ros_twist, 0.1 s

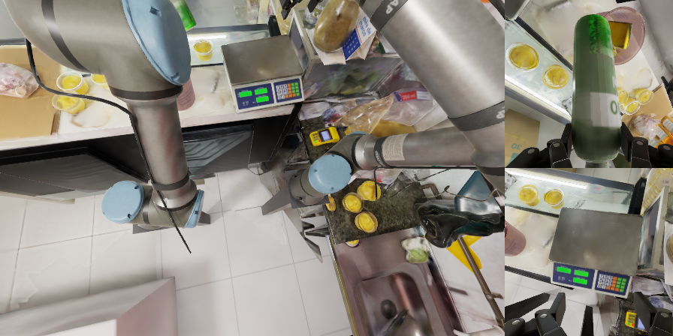R 424 -232 404, 33 10 -94, 29 -96 0, 81. L 657 138 395, 2 45 -89, -76 59 28, 56. Camera -116 4 751, 29 -12 -95, -15 -99 8

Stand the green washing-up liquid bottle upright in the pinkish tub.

right_twist: {linear: {x: 0.000, y: 0.000, z: 0.000}, angular: {x: 0.00, y: 0.00, z: 0.00}}
right_gripper: {position: 0.081}
left_twist: {linear: {x: -0.196, y: 0.030, z: -0.024}, angular: {x: 0.77, y: -0.73, z: 0.63}}
left_gripper: {position: 0.016}
